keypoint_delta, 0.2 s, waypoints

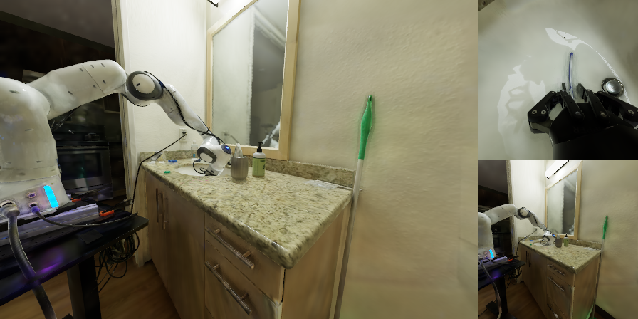R -213 327 977, -43 78 46, 82 12 56, 36. Camera 202, 0 14 99, 100 -3 0

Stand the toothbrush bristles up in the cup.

R500500500529503520470494480
